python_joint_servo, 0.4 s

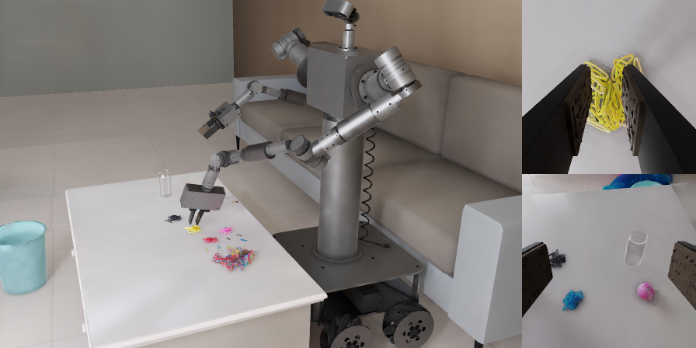R joints 61 -106 -68 -134 32 54 -9, 377 -437 292, 80 1 -60, -2 -100 -4, 78. L joints 25 123 -38 -28 -42 45 25, 505 -136 37, 24 -36 -90, -97 -4 -24, 19. Camera 895 1678 897, -32 -88 -34, -94 34 0
right.servo_j([1.070, -1.852, -1.182, -2.333, 0.553, 0.943, -0.160])
right.gripper.move(0.078)
left.servo_j([0.435, 2.147, -0.663, -0.490, -0.734, 0.780, 0.441])
left.gripper.move(0.019)

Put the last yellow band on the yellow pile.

left.servo_j([0.435, 2.116, -0.664, -0.567, -0.718, 0.837, 0.405])
